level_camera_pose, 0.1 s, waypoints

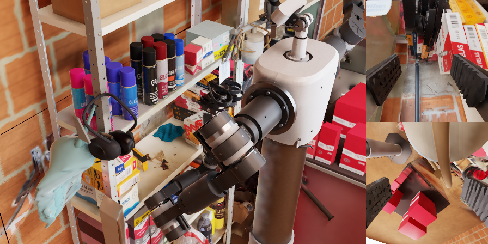R 385 876 1986, 2 100 -1, -8 1 100, 80. L 98 1173 1714, -4 8 100, 1 100 -8, 57. Camera 1360, 0 57 82, 100 0 0
R596719746502600499492501600080 L525793678496508600501600492057

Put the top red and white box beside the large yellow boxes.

L524807676496501600501600499046
